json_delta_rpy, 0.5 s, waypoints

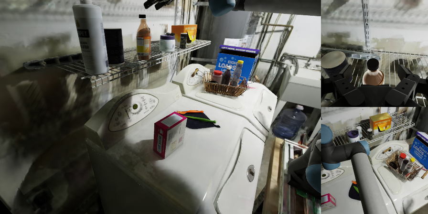R 754 83 520, 85 15 -51, 17 -99 0, 85. Camera 275 679 498, 48 -71 -51, -81 -59 5

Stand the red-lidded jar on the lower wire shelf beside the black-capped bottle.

{"arm": {"position": {"x": -19.1, "y": -171.0, "z": -88.2}, "rotation": {"roll": -2.1, "pitch": 17.6, "yaw": -8.7}}}
